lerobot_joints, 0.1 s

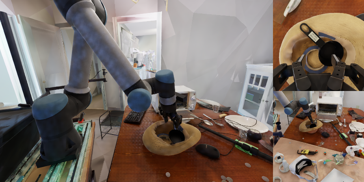R joints -203 -70 127 -157 -75 -39, 534 -10 148, 25 17 -95, 30 -95 -9, 58. Camera 230 -480 492, 23 93 -27, 97 -26 -5
{"j1.pos": -202.8, "j2.pos": -70.1, "j3.pos": 127.3, "j4.pos": -156.8, "j5.pos": -75.1, "j6.pos": -38.5, "grip.pos": 68}

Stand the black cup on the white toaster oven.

{"j1.pos": -201.8, "j2.pos": -61.9, "j3.pos": 127.2, "j4.pos": -164.9, "j5.pos": -75.4, "j6.pos": -37.2, "grip.pos": 68}
